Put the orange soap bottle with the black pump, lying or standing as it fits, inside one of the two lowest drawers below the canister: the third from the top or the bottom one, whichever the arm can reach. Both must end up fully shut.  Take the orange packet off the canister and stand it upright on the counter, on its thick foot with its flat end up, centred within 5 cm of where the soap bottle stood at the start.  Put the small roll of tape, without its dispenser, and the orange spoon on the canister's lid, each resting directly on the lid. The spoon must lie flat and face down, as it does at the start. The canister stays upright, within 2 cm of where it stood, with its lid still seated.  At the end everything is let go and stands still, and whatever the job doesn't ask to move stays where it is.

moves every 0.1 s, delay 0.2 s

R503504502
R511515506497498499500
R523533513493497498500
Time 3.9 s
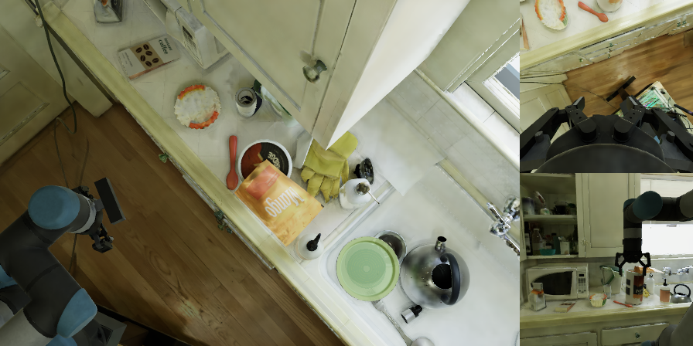C580 R410814277501600500541500409085

R535556520489494496500
R544580526484492494500
R548603529480490492500
R548624529477487490500
R535602521482490492500
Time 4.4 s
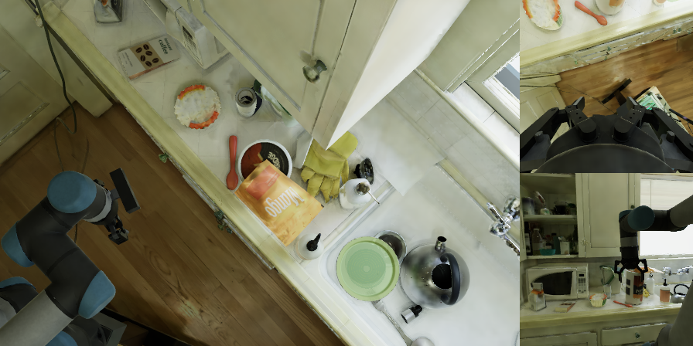C580 R420828283506599491546490412085

R529612516480488491500
R521620509479487490500
R515632502477485489500
R509606499482488491500
R502607491481487490500
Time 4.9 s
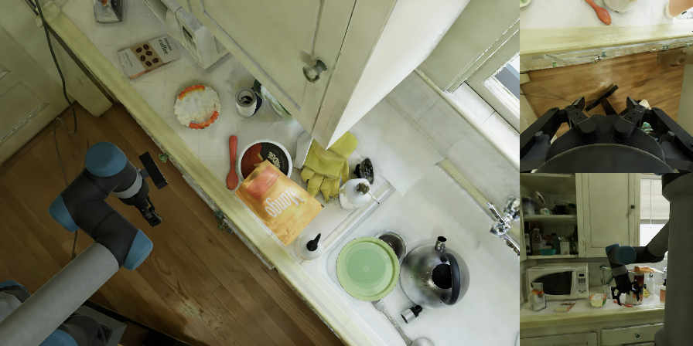C580 R431862289518594472554467422085

R497603484482487490500
R492601478481486489500
R489594474482487490500
R488578473485488491500
R489558476488491493500
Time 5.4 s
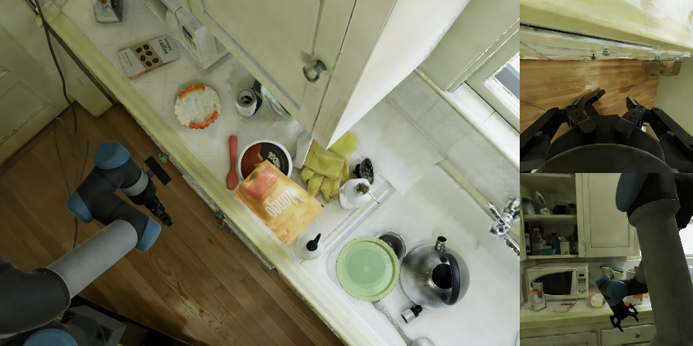C580 R432894286533585458558447438085

R492537482492494496500
R494522488495496498500
R496512492497498499500
R497506494
R497504496
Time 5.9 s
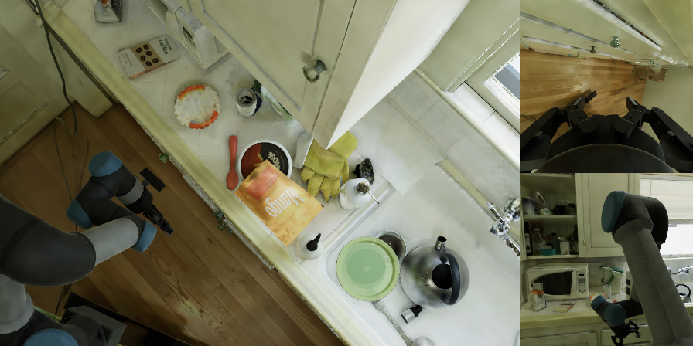C580 R430907282541579453559438448085

R498502496
R498502497
R498501498
hold
hold
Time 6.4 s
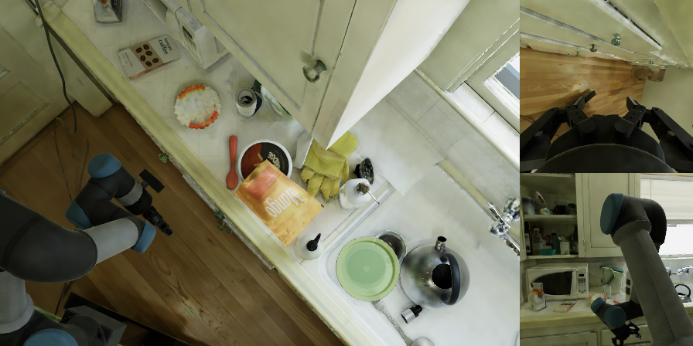C580 R429908281541578453559438449085

hold
R502504502
R508515507501499499500
R515533513502498497500
R524554519503497495500
R530575521504497493500
R532593519505496492500
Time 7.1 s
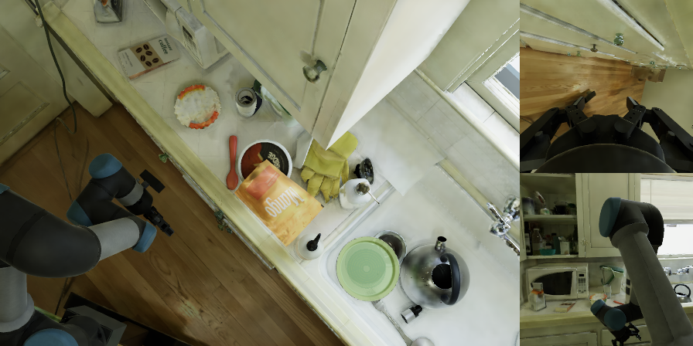C580 R430913282542578453559437449085

R530606512505496491500
R526612503505496491500
R519611493505496491500
R513603484505497491500
R507587480504497492500
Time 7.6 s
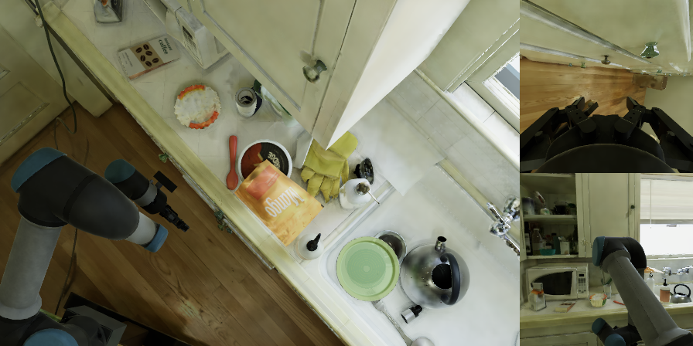C580 R439942286551576459556435449085

R504566481503498494500
R502543486502499496500
R502525492
R502512496
R502506499
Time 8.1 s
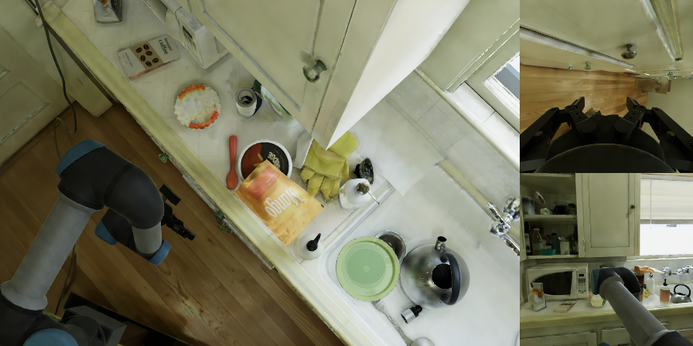C580 R440964281556574463553433448085

R502502500
R502501501
R502500501
R502500501
R506507505501499499500
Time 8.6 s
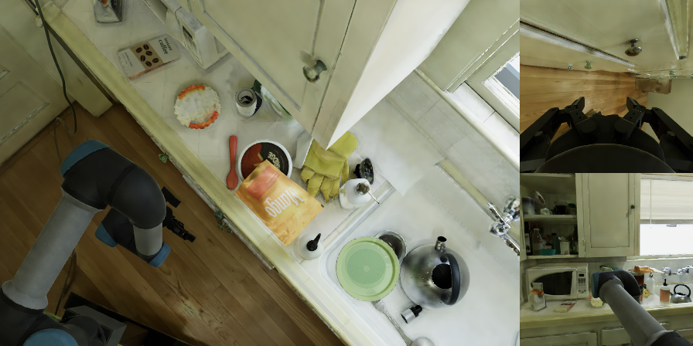C580 R440965280557573463553433448085

R518525515504497497500
R533548525508493495500
R547569531511490492500
R553581529512488489500
R550580522512488488500
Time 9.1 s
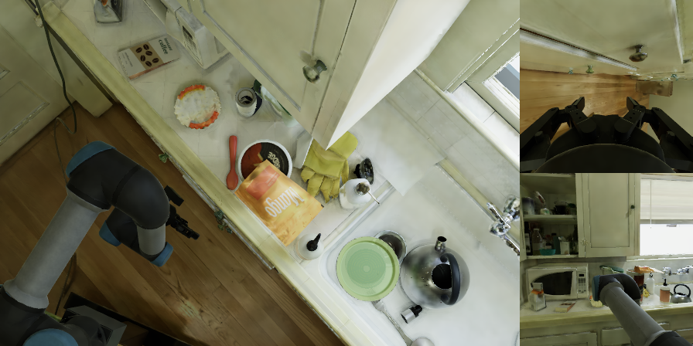C580 R446973285560573468552434447085

R539566513509490489500
R525545506506493492500
R513527502503495495500
R506514500502497497500
R502507500
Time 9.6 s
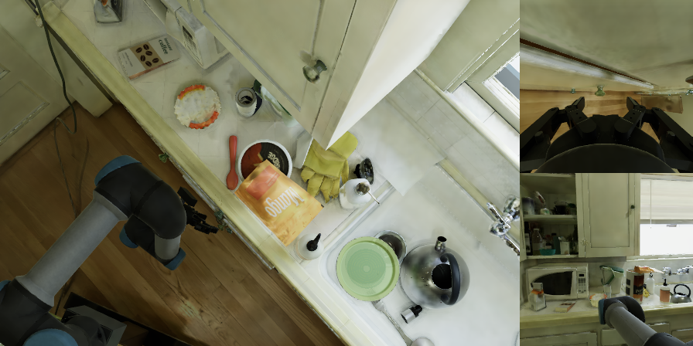C580 R458992290570569482551433445085

R500503500
hold
hold
hold
hold
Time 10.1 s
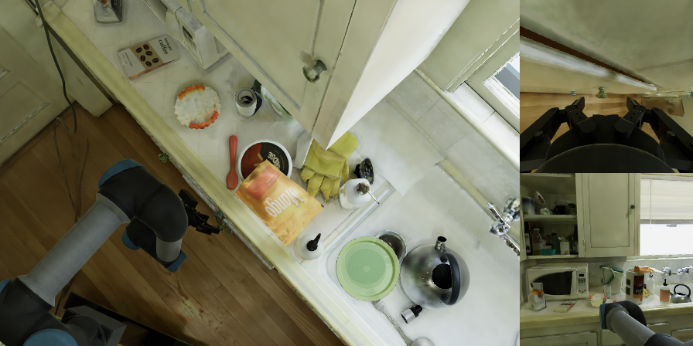C580 R459994290572568483551433446085

hold
R501506501500500501460
R502511501500501501460
R502515502500501500460
R506516500
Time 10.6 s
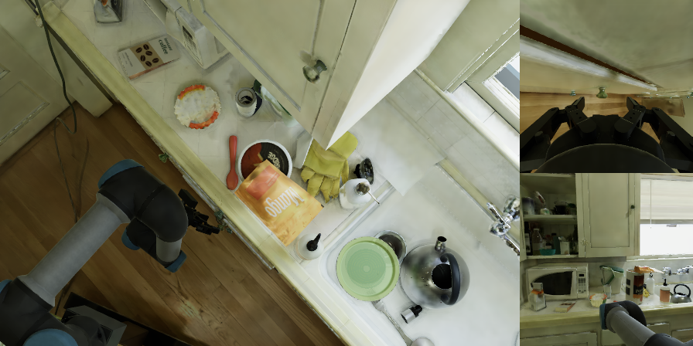C580 R459995290571568484551433446084

R509516499500500500468
R511515498500500500480
R512514497499500500491
R511511497500500500489
R510510497500500500495
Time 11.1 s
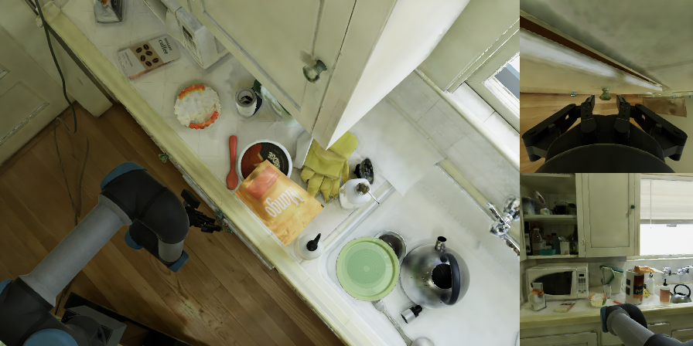C580 R461999290571568483551433445038

R508507498500500500495
R506506498500500500495
R505504499500500500494
R503503499500500500495
R503502499500500500469
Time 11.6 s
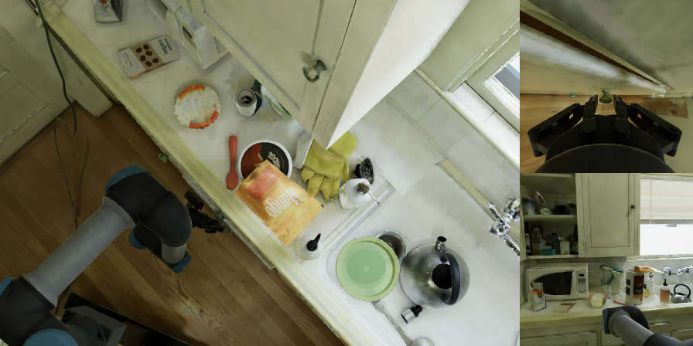C580 R463999289571568483551433446031

R502501499500500500469
R499499498500500500471
R500499499500500500472
R497499496500500500472
R494499493
R490499489
R487499486
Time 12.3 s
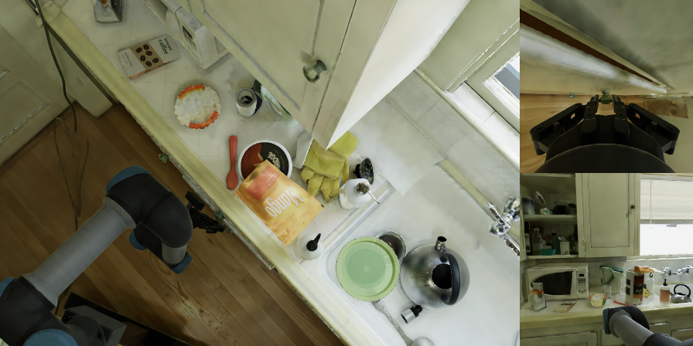C580 R463999289571568483551433445028

R484499484
R483499483
R482499482
R481499481
R481499481
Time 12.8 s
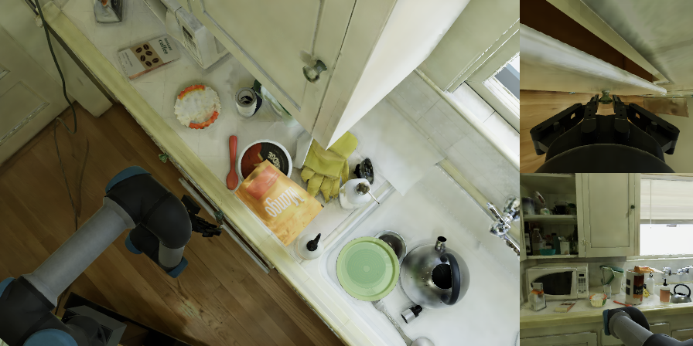C580 R459999285571568484551434445028

R483499483
R483499483
R483499483
R482499482
R482499482
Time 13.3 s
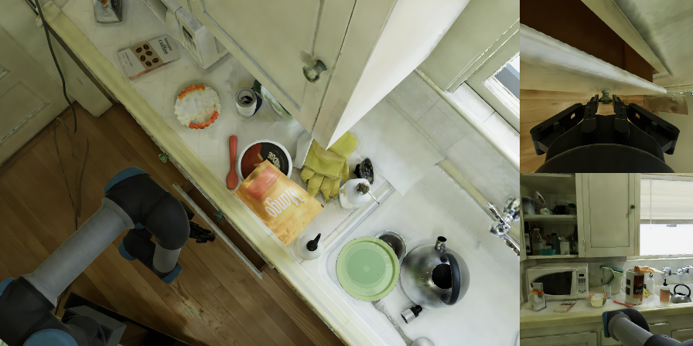C580 R454999280571568484551434445028

R481499482
R481499481
R481499481
R483499483
R483499483
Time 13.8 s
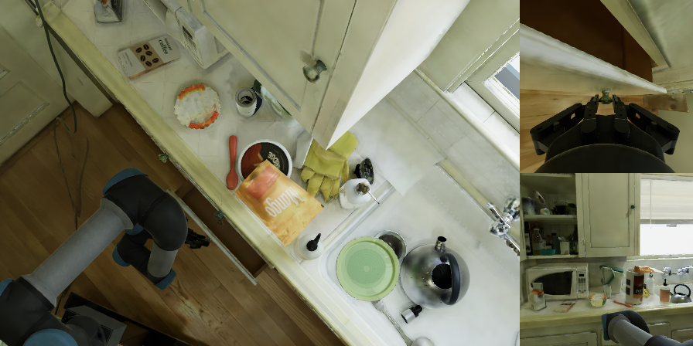C580 R449999275571568484551434445028

R483499483
R482499483
R482499482
R481499482
R481498481
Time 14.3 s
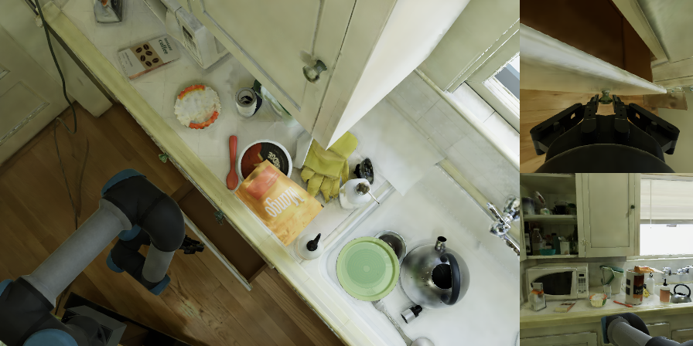C580 R444999271571568484551434445028

R481498481
R483498483
R483498483
R483498483
R483498483
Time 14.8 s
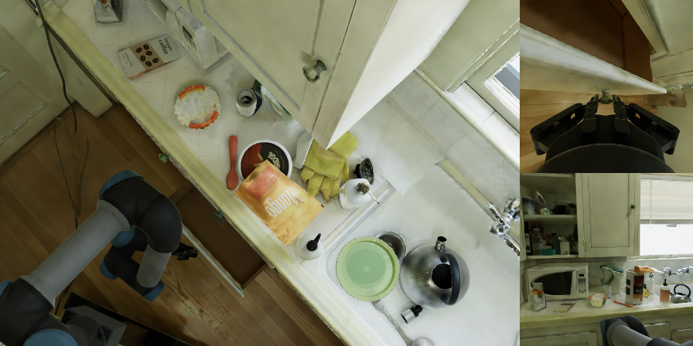C580 R439999266571568484551434445028

R482498483
R482498482
R482498482
R482498482
R484498484
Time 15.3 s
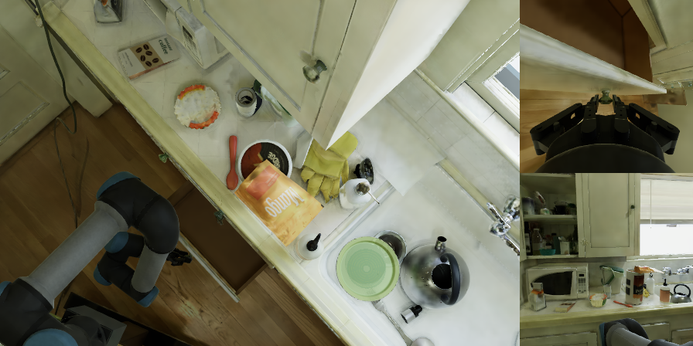C580 R433999261571568484551434446028

R486498486
R488498488
R491498491500501500540
R493498493500500500540
R495498495500500499540
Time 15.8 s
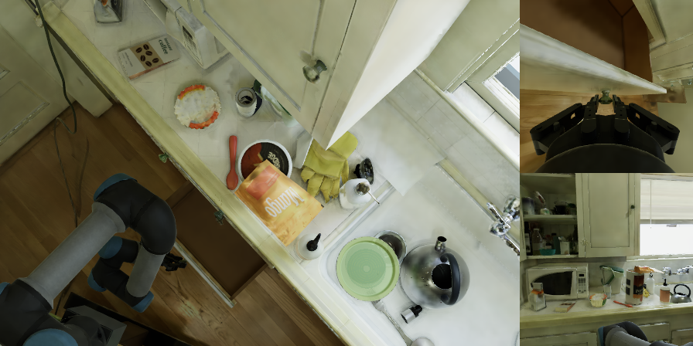C580 R429999257571568484551434446028

R497498497500500499540
R494495499500500499540
R490491500499500500534
R487487502499500500519
R485484503500500500516
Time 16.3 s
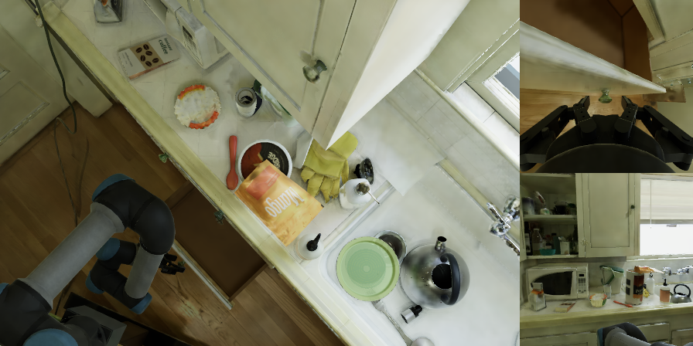C580 R427999256571568484551434445068

R485482505500500500508
R488480504
R491477504
R495480503
R498485503
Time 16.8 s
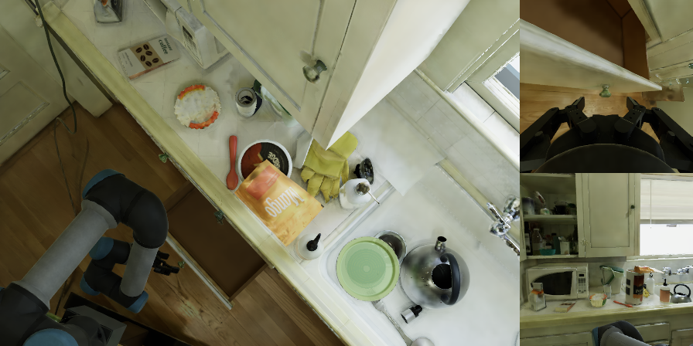C580 R423997256571569483551434446085

R500490502
R501494502
R501496502
R501496502
R501497502
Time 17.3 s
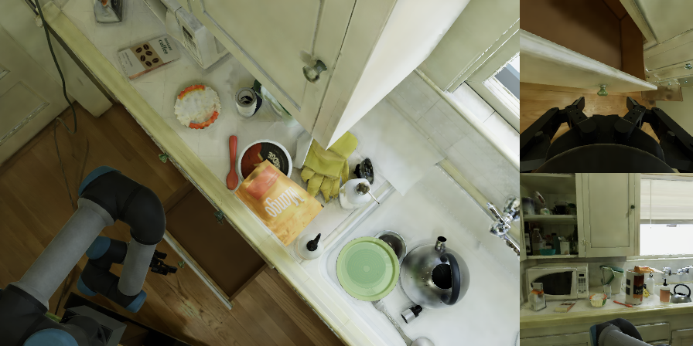C580 R422994256571569483552434446085

R501498502
hold
hold
hold
hold
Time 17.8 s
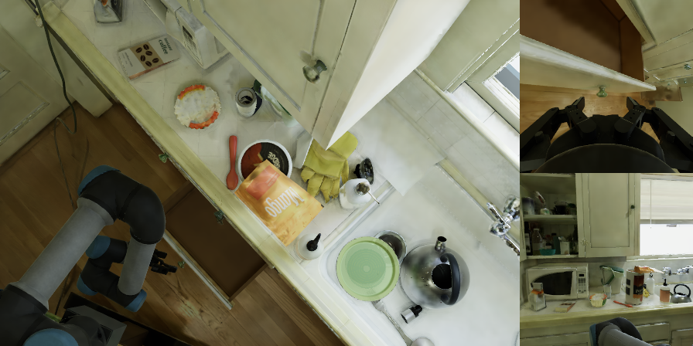C580 R423993257571568483551433446085

hold
R506481492491501499500
R517442478475501498500
R522420470467501498500
R519428473471501498500
R513447480479500499500
R507469488488500499500
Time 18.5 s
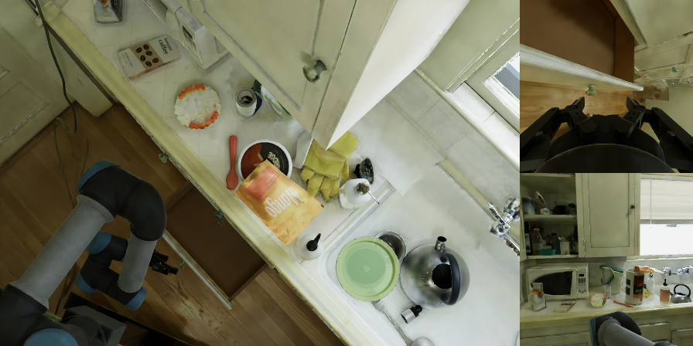C580 R426981252572563471550424459085

R504484494494500500500
R502492497
R501496498
hold
hold
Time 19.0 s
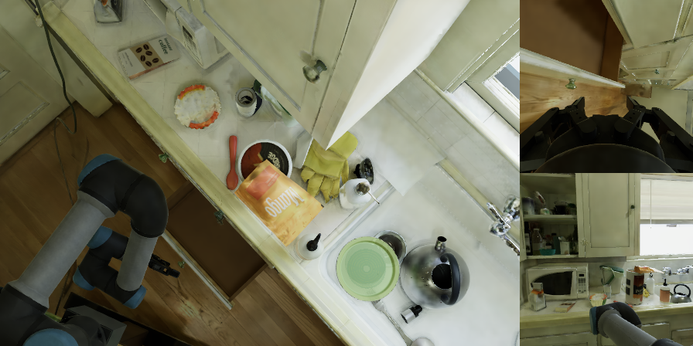C580 R428973249572559464549420467085

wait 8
R504496504502501499500
R518482513507504497500
R538459525515509493500
R563429535525514488500
R587398539533518482500
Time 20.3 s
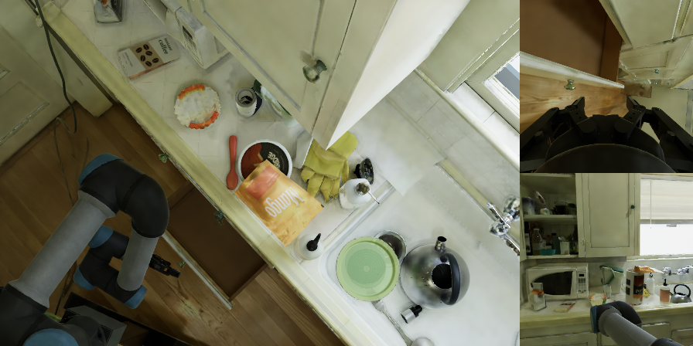C580 R430971251572559465548420463085

R575411530528515485500
R588388522532518480500
R565414512524513485500
R578388503528516480500
R558413499521512484500
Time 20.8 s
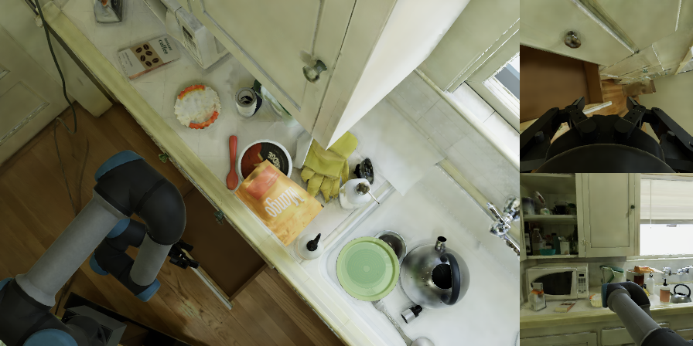C580 R453944261576557470527430434085

R570386487526515478500
R552410487520511483500
R559386475524514477500
R558371463525515473500
R546394467520512478500
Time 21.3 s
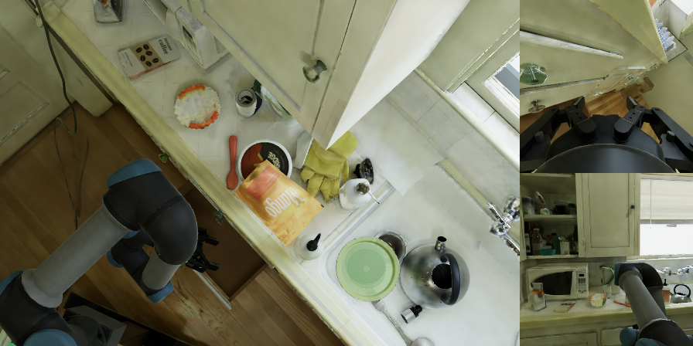C580 R472915260583549472504445416085

R541389460519512476500
R531400459516511478500
R523417464513509482500
R514440473509506487500
R508463483506504492500
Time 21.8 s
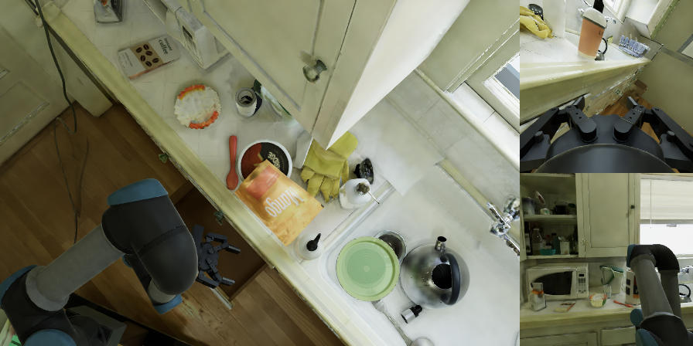C580 R486883249589534470482466408085

R503479490503502496500
R501489495
R500494497
R500496498
R500498499
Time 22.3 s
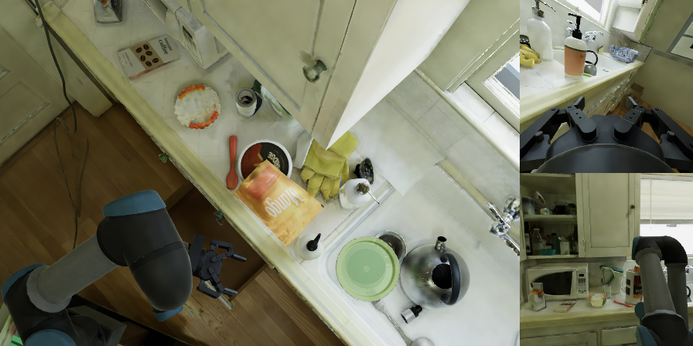C580 R488874245590529469477471407085

hold
hold
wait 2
R520499514505498498500
R563489543516493494500
R605472571526488491500
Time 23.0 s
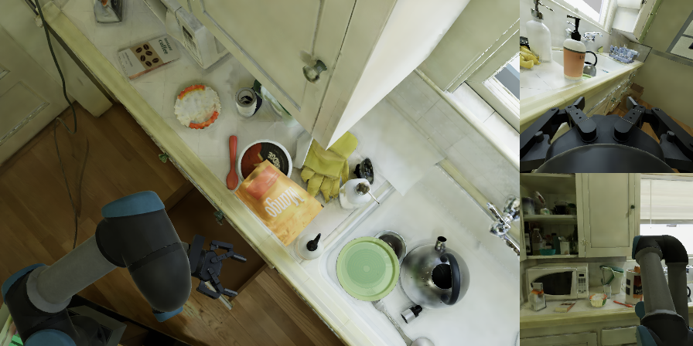C580 R488873245590529469477472407085

R597472565524489491500
R594465562523489492500
R564472542516492494500
R541480527510495496500
R523487515506497498500
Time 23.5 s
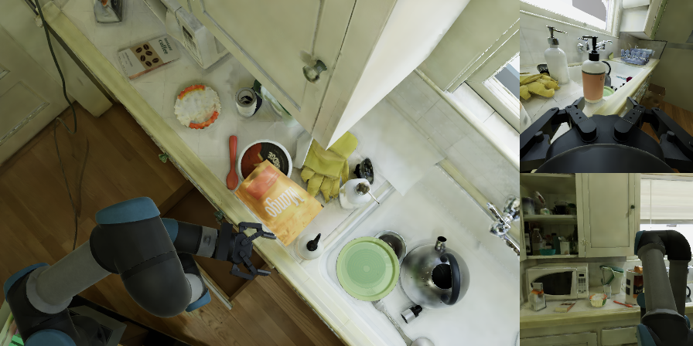C580 R513867262595527484485495401085

R512493508503498499500
R506496504
R504497502
R502498501
hold
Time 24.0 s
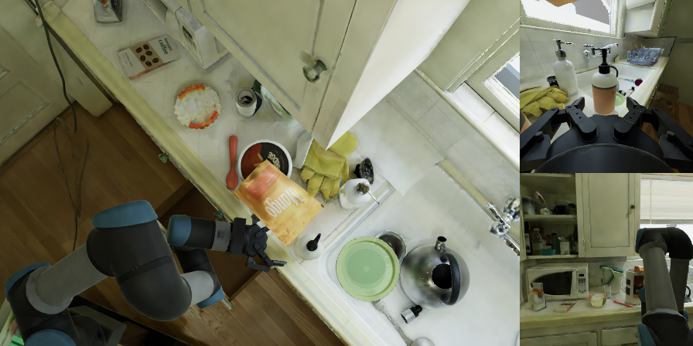C580 R519864266596526488488500401085

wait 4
R505502499
R511504499
R517505498
R521507498
R523509498
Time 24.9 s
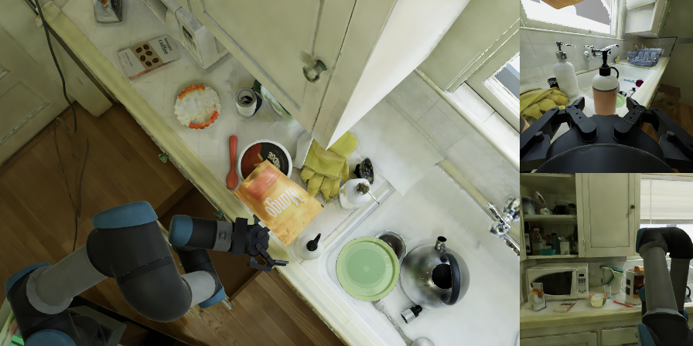C580 R521863266596526488488500401085

R519508498
R519509498
R519509498
R519510498
R519510498
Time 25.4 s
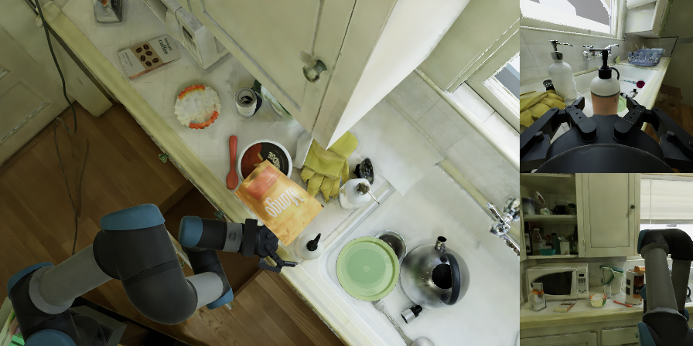C580 R527864265596525488488500401085

R518510499
R517509499
R515509499
R511508499
R510508499
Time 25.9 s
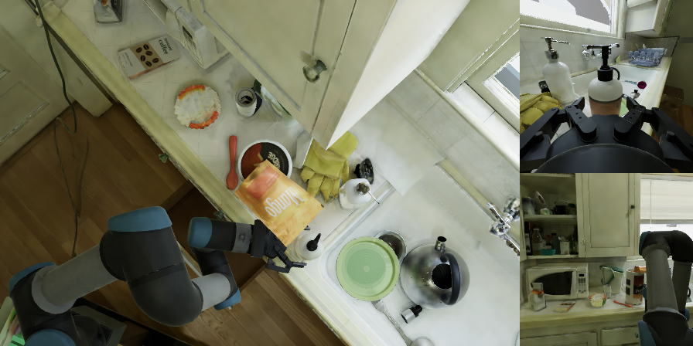C580 R532866264596525488488500401085

R509508499
R507507499
R506507499500500501460
R505507500500500501460
R504507500500500501460
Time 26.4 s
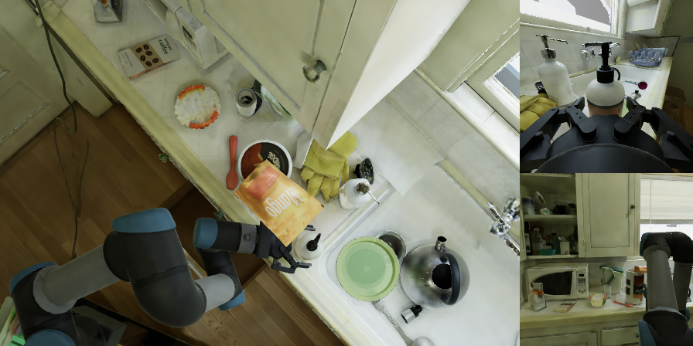C580 R535866264596525488488500401085

R503506500
R502506500499500501460
R501506500499500501460
R500506500499500501460
R500506500500500501460
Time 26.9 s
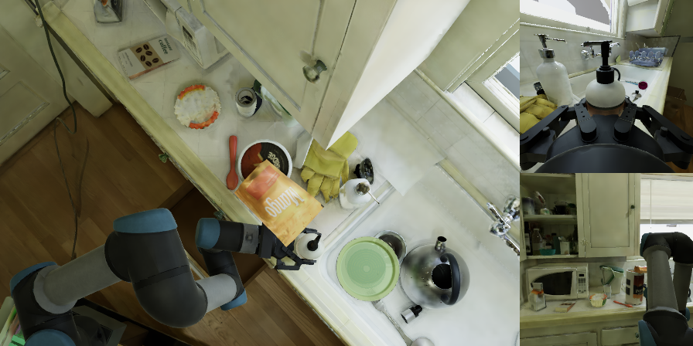C580 R536866264596525488488500401063

R499503500
R499501500
R499495500
R499489500
R499486500
R499487500
R499489500
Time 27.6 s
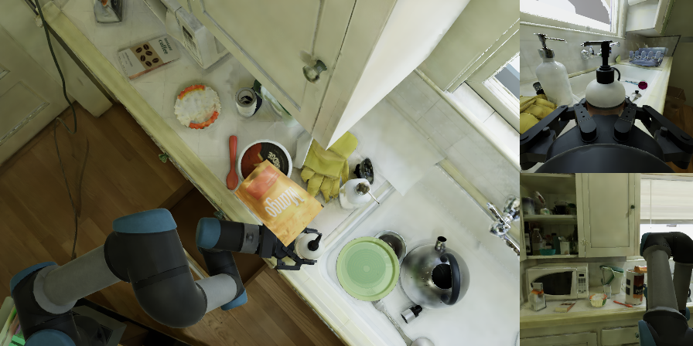C580 R536866264596526488488500401063

R499492500
R499494500
R499495500
R500497500
hold
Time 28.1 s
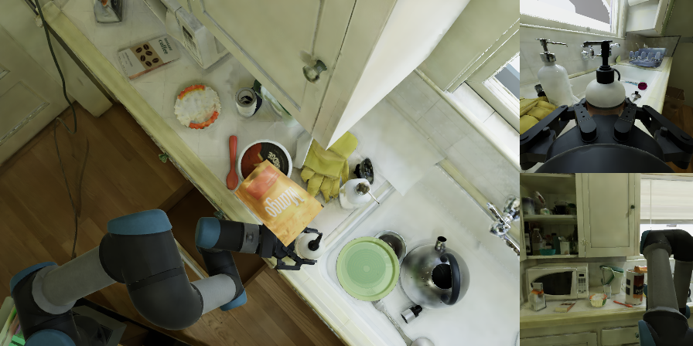C580 R536863264596526488488500401063

hold
hold
hold
R489495480496505498490
R462483436488516495490
R431470394480527492490
